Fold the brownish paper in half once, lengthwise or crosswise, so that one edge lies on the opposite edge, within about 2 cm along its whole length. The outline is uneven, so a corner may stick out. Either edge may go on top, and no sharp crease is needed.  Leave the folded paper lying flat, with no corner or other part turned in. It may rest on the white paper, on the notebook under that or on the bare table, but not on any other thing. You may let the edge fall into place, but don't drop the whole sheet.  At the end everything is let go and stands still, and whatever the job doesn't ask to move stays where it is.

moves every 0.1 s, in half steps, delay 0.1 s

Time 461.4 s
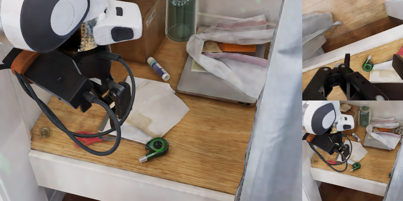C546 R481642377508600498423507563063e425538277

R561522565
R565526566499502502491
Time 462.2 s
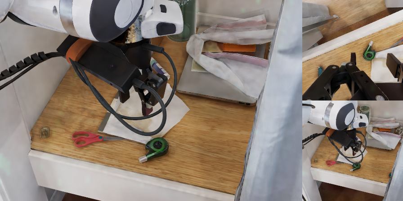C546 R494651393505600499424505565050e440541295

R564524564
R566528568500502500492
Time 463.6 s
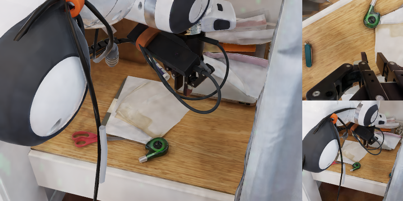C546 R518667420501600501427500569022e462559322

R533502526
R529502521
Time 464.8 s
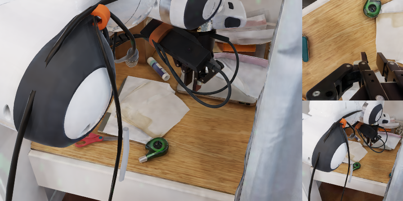C546 R523669426500600501428499569022e467565327

R509496502
R504500501
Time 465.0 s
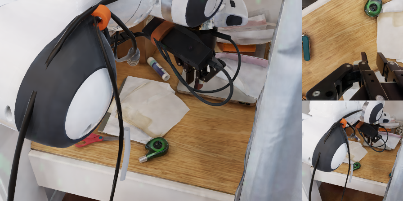C546 R524668426500600500428500569022e467566327

hold
hold
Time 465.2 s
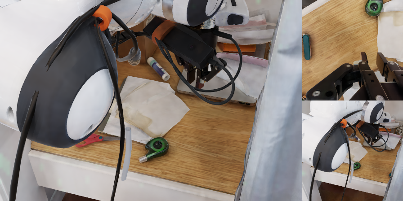C546 R525669426500600500428500569022e467566328

hold
hold
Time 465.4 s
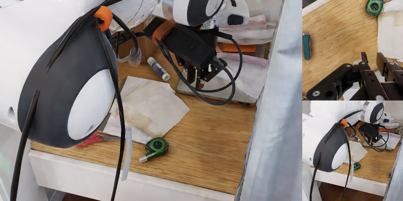C546 R525669426500600500428500569022e467566328

hold
R494524513
R490550528
R488566537
R489582548
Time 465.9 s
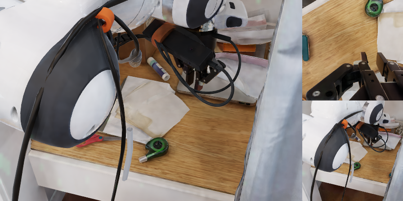C546 R524672427499600499427500568022e468568329

R490588556
R496580556
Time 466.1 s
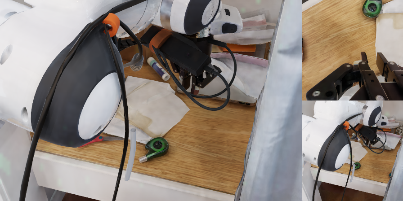C546 R522677429499600498426500567022e468571332

R496580559505504497500
R498576560505506497500
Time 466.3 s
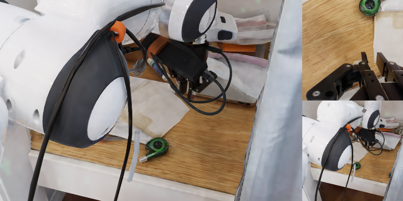C546 R521685433498600498425500567022e469577335

R499572556504506495500
R502552545504506495500
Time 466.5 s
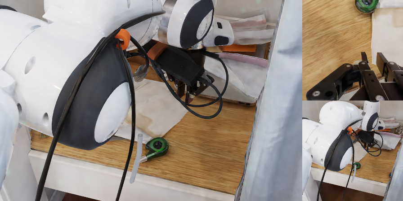C546 R520689435498600498425500566022e470580337

R502544542504506495500
R503536538505506497500
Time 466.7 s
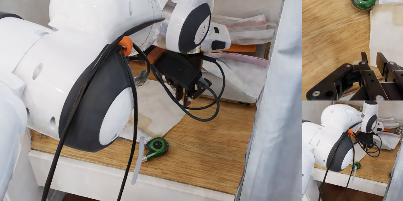C546 R519694438498600498425500566022e470584340

R504532537505506497500
R504530534505506497500
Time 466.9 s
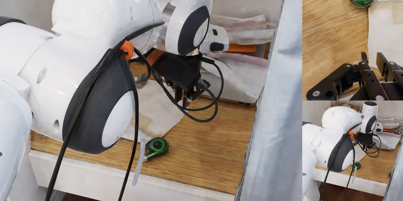C546 R519696439498600498425500566022e470586341

R502528530504508495500
R501526527504508495500
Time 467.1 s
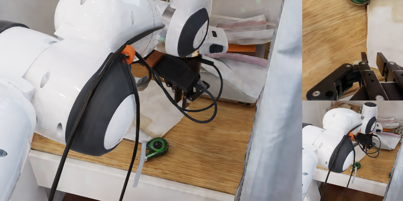C546 R519699441498600498425500566022e471589342

R503522525504506495500
R503520525505506497500
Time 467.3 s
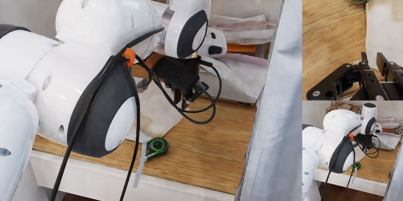C546 R519701442499600498425500566022e471591343

R504520524504506498500
R504516521504506498500
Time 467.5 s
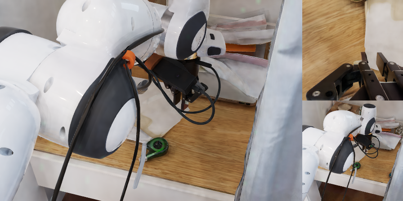C546 R519702443499600498425500566022e471592344

R502512520504506498500
R500506516503506497500
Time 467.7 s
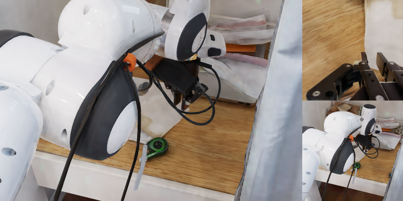C546 R519703443499600499425500566022e471593344

R500502513503506497500
R501500511503506497500
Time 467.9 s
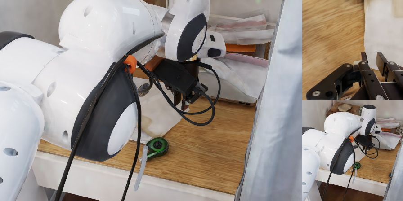C546 R519703444499600499425500566022e471594344

R501500508503506497500
R502502507503506497500
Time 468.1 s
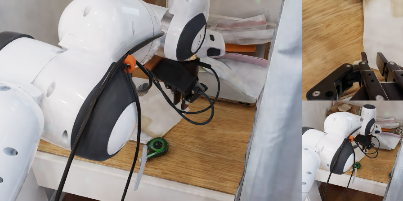C546 R519703444499600499426500567022e471594344

R501504506
R502504504
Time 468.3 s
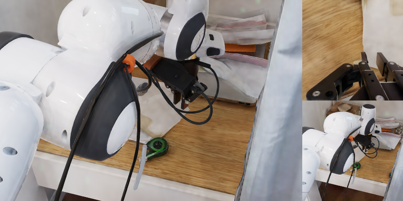C546 R519703445500600499427500568022e470594345

hold
hold
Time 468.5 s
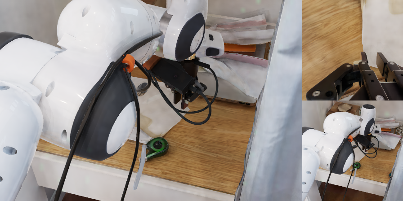C546 R519703445500600500427500568022e470594345

hold
hold
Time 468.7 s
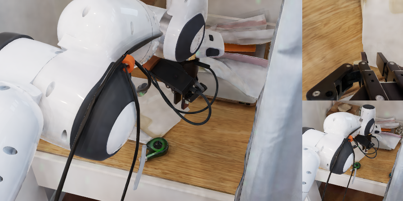C546 R519704445500600500427500569022e470595345

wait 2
R498514499
R499526502
R499532502
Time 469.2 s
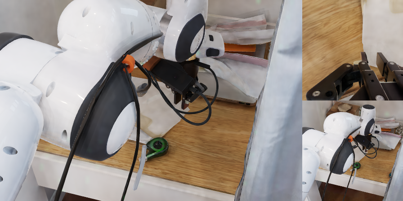C546 R519704445500600500427500569022e470595345

R499532502
R500528503
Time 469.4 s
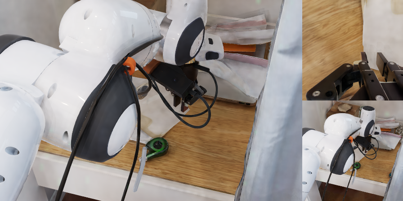C546 R519707445500600500427500569022e471596345

R502522504
R503518505
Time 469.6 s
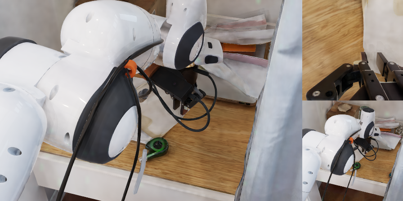C546 R519709445500600500427500568022e471597345

R502516507
R502516507
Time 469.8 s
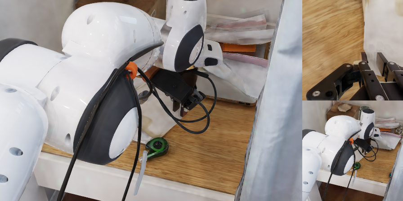C546 R519710445500600500427500568022e471598346

R502514507
R505512507
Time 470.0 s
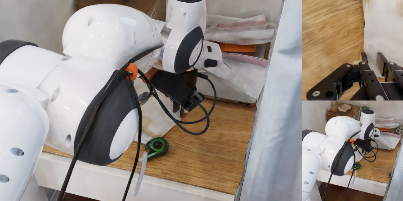C546 R519711445500600500427500568022e471598346

R505508507
R505504507
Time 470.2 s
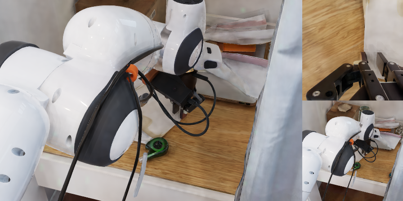C546 R519712445500600500427500568022e471599346

R503502505500500500478
R503500505500500500478
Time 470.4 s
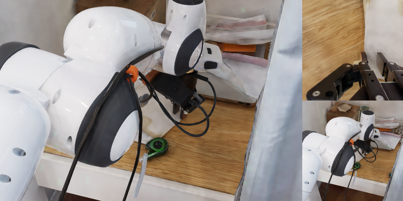C546 R519713445500600500427500568021e471599346

R502500504500500500481
R500500503500500500491
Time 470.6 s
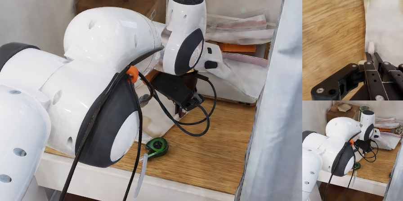C546 R519713445500600500427500569009e471600346

R500500500499500502492
R498500499499500502492
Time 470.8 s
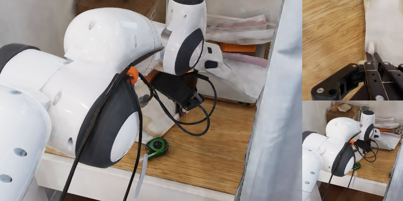C546 R519713446500600500427500569008e471600346

hold
R498498496
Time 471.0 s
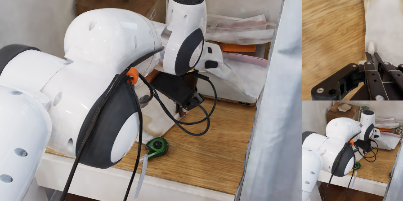C546 R519713446500600501427500569008e471601346

R498498496
R498498496
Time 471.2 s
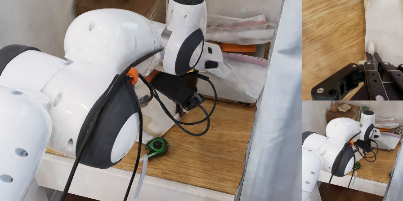C546 R519713446500600500427500569008e471601346

hold
hold
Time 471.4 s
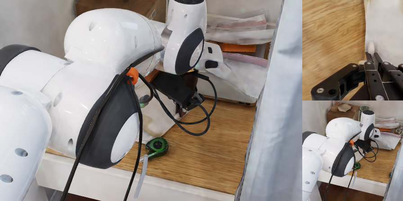C546 R519713446500600500427500569008e471601346

hold
hold
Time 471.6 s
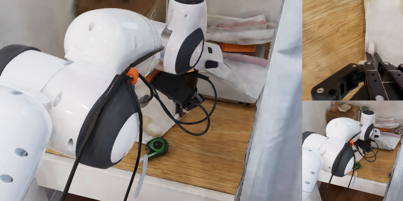C546 R519713445500600500427500569008e471601346

R495480503
R492462507
R486446511
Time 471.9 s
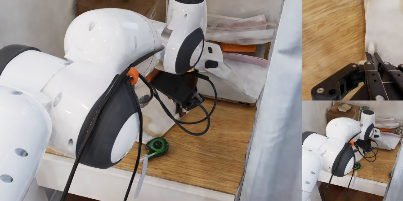C546 R519712446500600500427500569008e471601346

R479432514
R469426519
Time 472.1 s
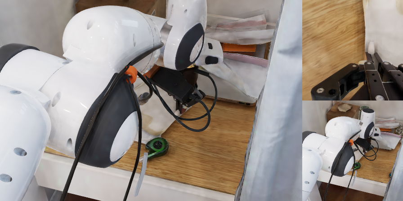C546 R519709447500600500427500568008e471600346

R464422522
R469442516
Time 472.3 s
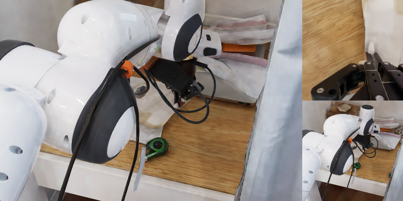C546 R518704449501600500427501568008e469598347

R477464507
R484484500
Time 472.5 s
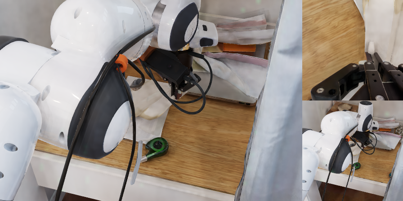C546 R516700450501600500426501568008e468597347

R491494495
R491496495
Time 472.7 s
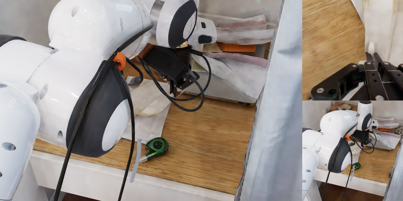C546 R515699451501600500426501568008e468596347

R491496495
R491496495
